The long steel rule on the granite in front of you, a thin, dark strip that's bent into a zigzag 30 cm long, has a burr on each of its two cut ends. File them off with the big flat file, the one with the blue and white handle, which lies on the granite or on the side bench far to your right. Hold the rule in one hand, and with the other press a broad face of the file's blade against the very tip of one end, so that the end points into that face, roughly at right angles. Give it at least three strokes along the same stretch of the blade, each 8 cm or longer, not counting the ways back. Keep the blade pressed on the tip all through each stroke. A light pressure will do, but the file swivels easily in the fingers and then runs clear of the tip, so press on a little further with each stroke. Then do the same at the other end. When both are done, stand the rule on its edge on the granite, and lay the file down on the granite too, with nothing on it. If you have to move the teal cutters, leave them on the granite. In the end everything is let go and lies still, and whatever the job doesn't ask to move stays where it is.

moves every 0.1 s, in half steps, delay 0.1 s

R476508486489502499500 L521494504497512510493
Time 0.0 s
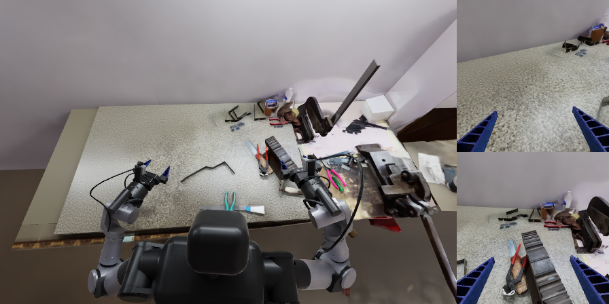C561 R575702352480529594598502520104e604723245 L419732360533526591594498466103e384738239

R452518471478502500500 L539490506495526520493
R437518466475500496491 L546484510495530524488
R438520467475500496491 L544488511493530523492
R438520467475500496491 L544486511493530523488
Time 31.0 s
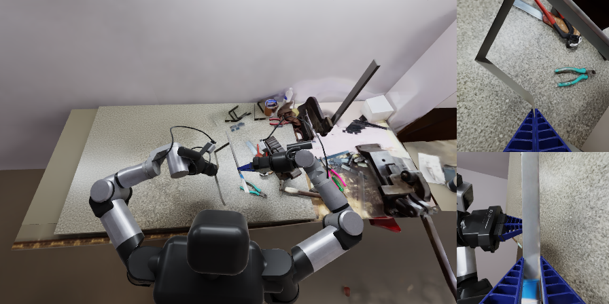C561 R515714342412545513547587518022e602688277 L490729348550582526577471444003e398682306

R506504465
R504504478
R503502481
R503502481
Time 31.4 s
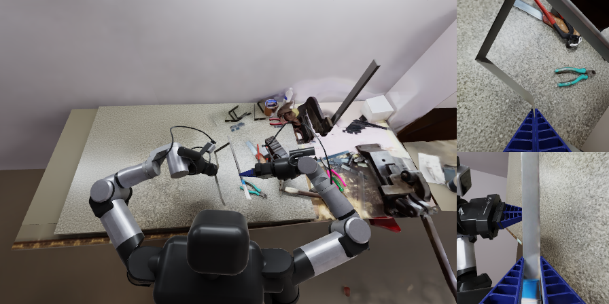C561 R516715335412545513547587518022e606686271 L490729348550582526577471444003e398682306

R502502483
R501502485
R503500486
R503502486
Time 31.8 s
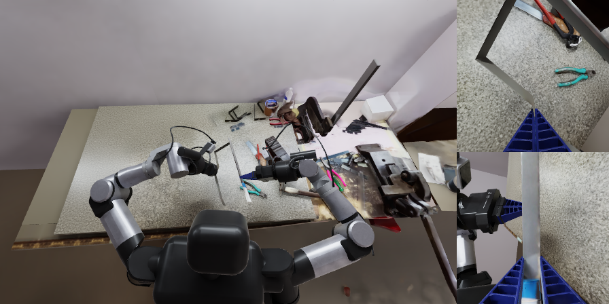C561 R517715332412545513547587518022e607685268 L490729348550582526577471444003e398682306

R503502486
R500502491
R500500496
hold
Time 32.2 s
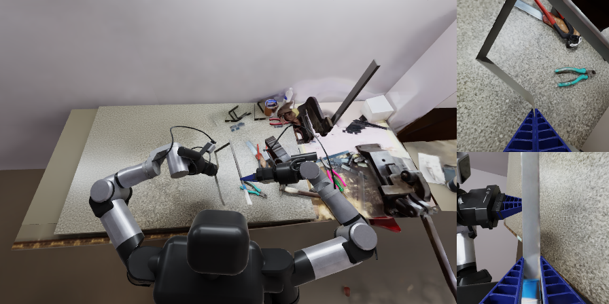C561 R517715331412545513547587518022e607685267 L490729348550582526577471444003e398682306

hold
R491502513
R481502529
R479500546
R483498556
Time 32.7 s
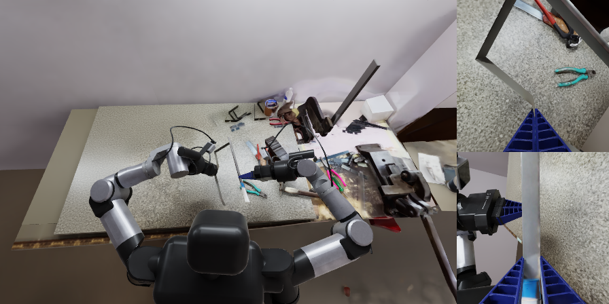C561 R515715334412545513547587518022e606686271 L490729348550582526577471444003e398682306

R484496563
R486496564
R487496563
R486496564
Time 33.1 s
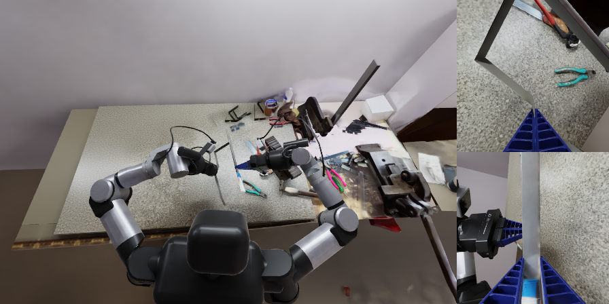C561 R511715347412545513547587518022e599690282 L490729348550582526577471444003e398682306

R488496555
R491496545
R498500504
R504504466
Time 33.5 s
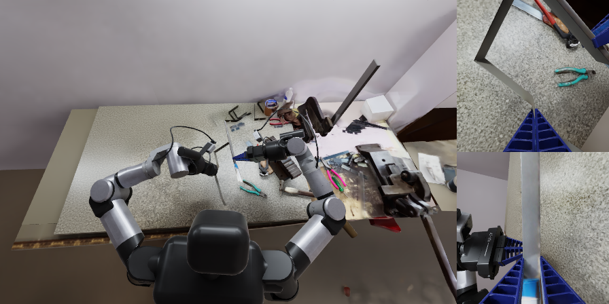C561 R509714356412545513547587518022e593691289 L490729348550582526577471444003e398682306

R508510439e542512452
R506512429e543510445
R503508445
R503508445
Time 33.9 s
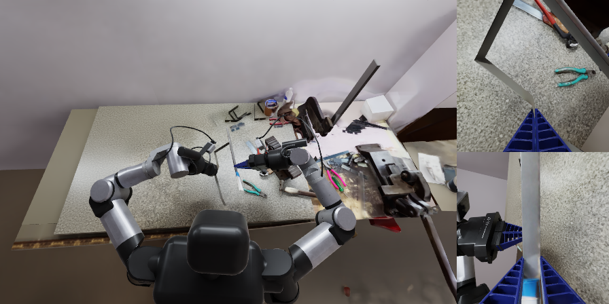C561 R511716345412545514547587518022e600692281 L490729348550582526577471444003e398682306

R504510435
R505510446
R503508454
R502508452
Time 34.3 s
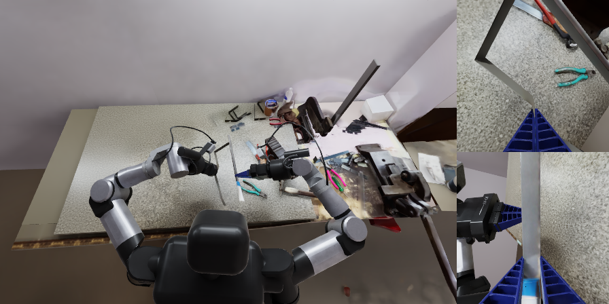C561 R512717335412545513547587518022e605690273 L490729348550582526577471444003e398682306

R497506483
R490502520
R487496549
R488494559
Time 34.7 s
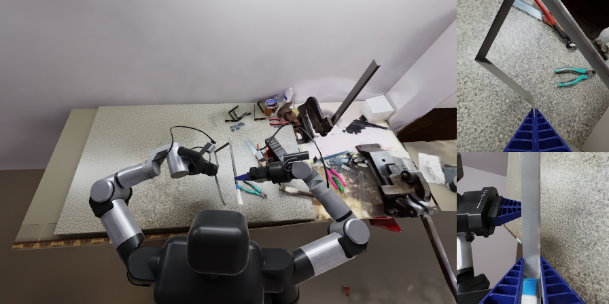C561 R510718334412545513547587518022e605690273 L490729348550582526577471444003e398682306

R490492564
R492494565e462522553
R492494565e458518553
R492490565
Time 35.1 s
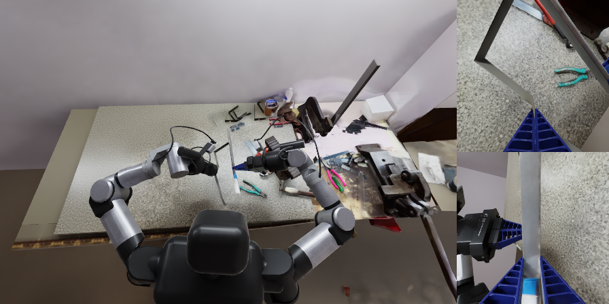C561 R508717346412545512547586518022e598693283 L490729348550582526577471444003e398682306

R495490555
R495494545
R525484526
R552472508
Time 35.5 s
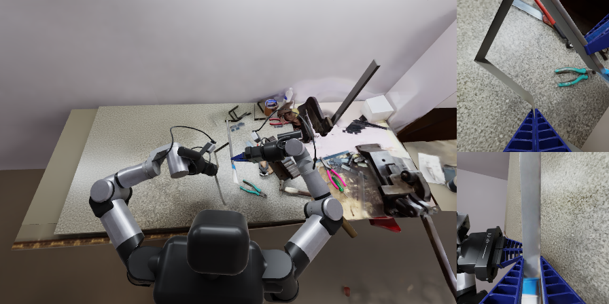C561 R508715356412545512547587518022e591694291 L490729348550582526577471444003e398682306

R542476505
R525484495 L490502515492488498497
R523490480 L479504532485474495497
R525492472 L474504543484468492498
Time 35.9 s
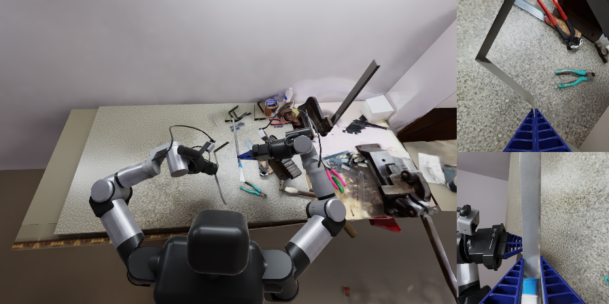C561 R515711356412545513547587518022e593692289 L490729350550583526580468449003e398682306

R521496468501496498490 L473508540484468492498
R514500467 L472508542484468492498
R513502466499496497490 L472508542483468494498
R513502464499494497490 L475508541483466494498
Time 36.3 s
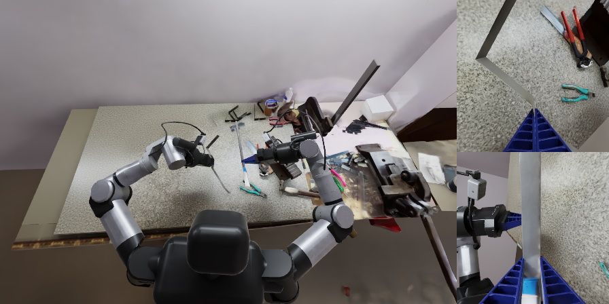C561 R519710349412546511547586519022e597691284 L485730358549583528586458472003e398683306

R513500464499494497490e513506482 L476508539483468494498
R511502465 L475506541484470492498
R508502466499496497490 L473506540484468492498
R506504465499494497490 L473508540483468494498
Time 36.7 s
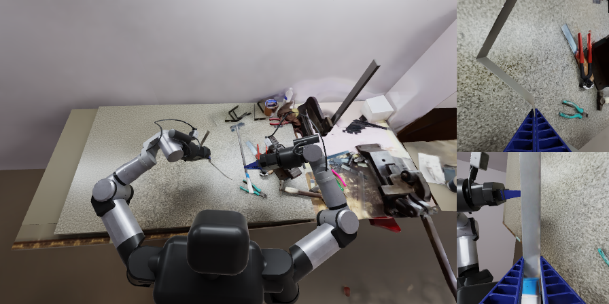C561 R522711341412548508548585520022e601691280 L480730367547583529587450501003e399683307

R504506466 L474510538481468493498
R505508464499496497490 L475506541484468492498
R505506464499494497490 L473506540484468492498
R501506467 L476506535485470495498e515512510
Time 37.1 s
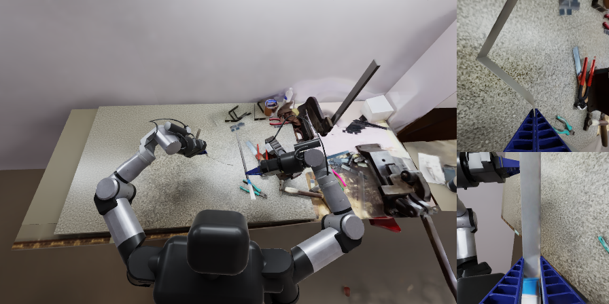C561 R523712335413549505548585521022e603690276 L476732374546584529582447523003e401684308

R500508473501496498490 L478506529487476496498e515512510
R500506478 L486504524489482495498
R499502488 L487504516493488496498
R497504492 L492502512495490497498
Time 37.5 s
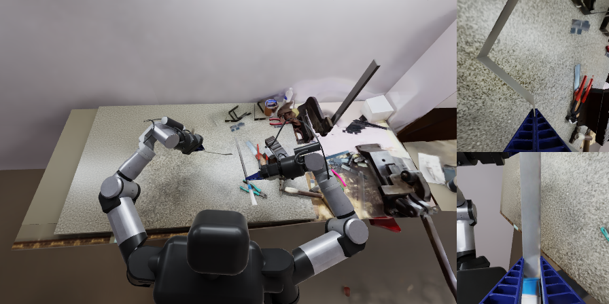C561 R523713330413549503549585522022e605690273 L472732380544585529575447540003e404686309

R493506492 L492504512495490497498
R494506490 L491502513495490497498
R496504491 L490502511494490499498
R495504493 L490502511494490499498
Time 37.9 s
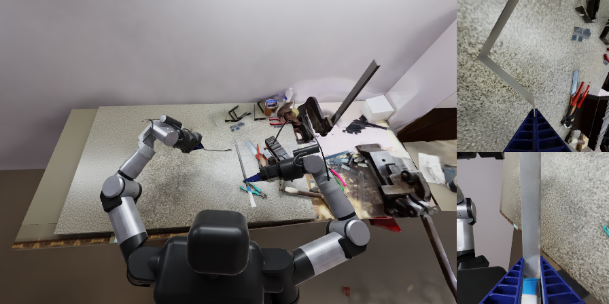C561 R522714328413549503549584522022e606690272 L471733382544585529571447547003e405686310

R493506492 L490504511495490497498
R495504493 L491504509496492498498
R499502497 L496504504
L497504501
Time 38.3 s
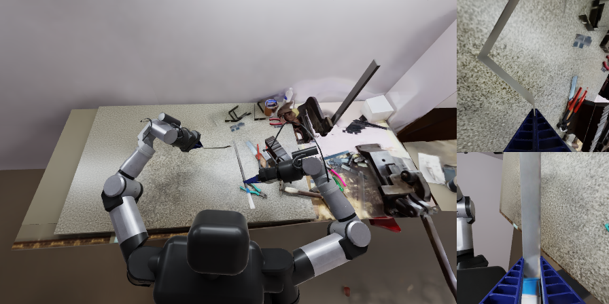C561 R521715327413549503549584522022e606690271 L470733384544585529567447552003e406686311

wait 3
R487508500
R472516502
R469518495
R473516495
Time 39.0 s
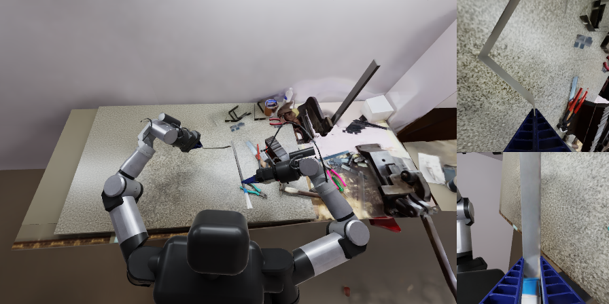C561 R517717327413549503549584522022e606691271 L470733384544585529567448552003e406686311

R482512496
R487508496
R486504511
R484502528
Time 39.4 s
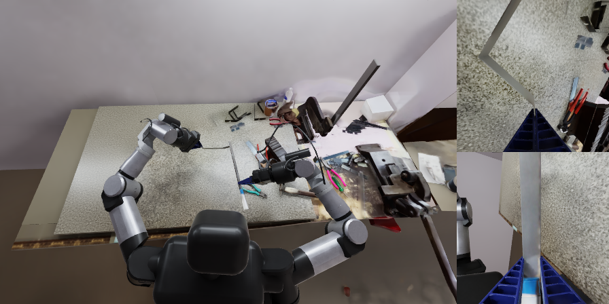C561 R514719328413549503549584522022e604692274 L469733384543585529567448552003e406686311

R485498548
R486496560
R486492564
R487492563
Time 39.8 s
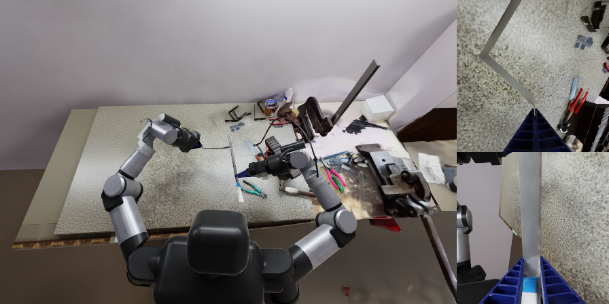C561 R511718337413549503549584522022e599694282 L469733384543585529567448552003e406686311

R487492563
R486492564
R488492555
R491494545
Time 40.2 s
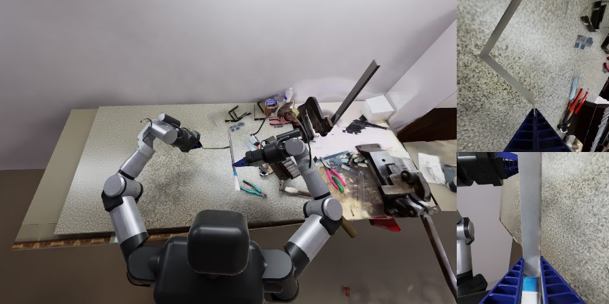C561 R508716349413549503549584522022e590694291 L469733384544585529567448552003e406686311

R498502504
R501508467
R505514437e543522459
R503514428e547522452
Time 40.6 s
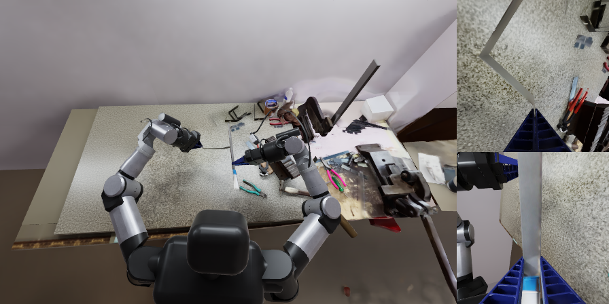C561 R508717348413549503549585522022e590694291 L469733384544585529567448552003e406686311

R502510447
R502510447
R501512436
R503512445
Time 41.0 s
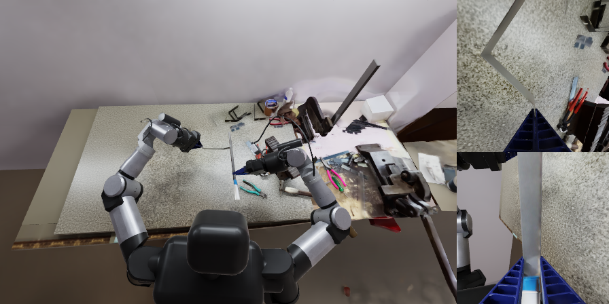C561 R509719337413549503549585522022e598697283 L469733384544585529567448552003e406686311

R501510453
R502510452
R496506482
R489500521
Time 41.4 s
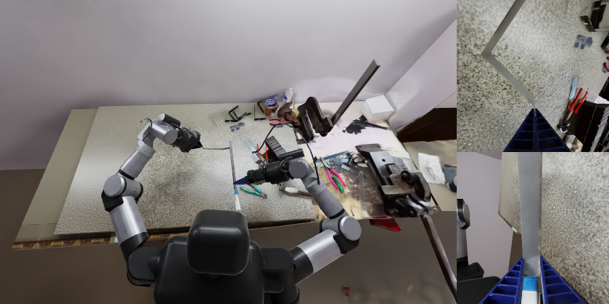C561 R509721328413549503549584522022e603696276 L469733384544585529567448552002e406686311

R489494548
R493492559
R492490565
R492490565
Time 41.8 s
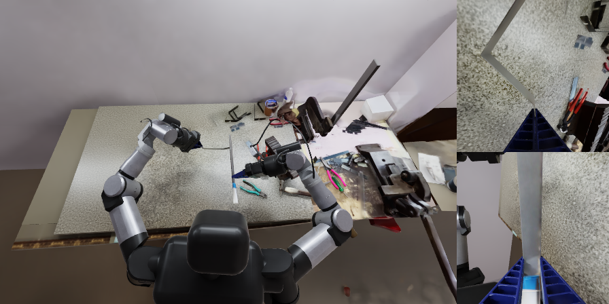C561 R508720337413549502549584522022e597697283 L469733384544585529567448552003e406686311

R493488563
R493488563
R495490555e452498543
R495492545e455498536
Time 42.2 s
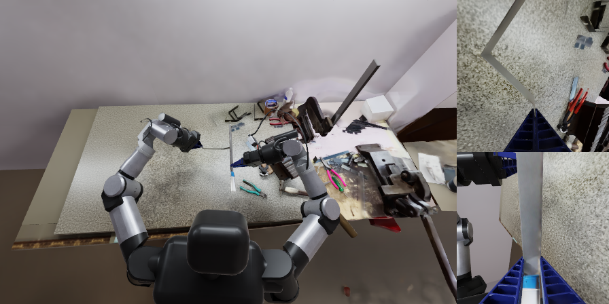C561 R506718350413550503549584522022e589697292 L469733384544585529567448552003e406686311

R496498504
R496506467
R497516438
R497518429
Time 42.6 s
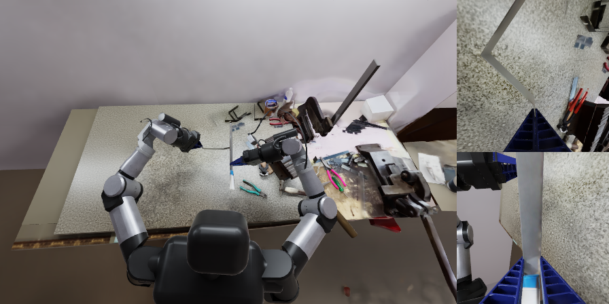C561 R506718349413549503549585522022e589698293 L469733384544585529567448552003e406686311

R498514445
R496512453
R496510455
R497510456
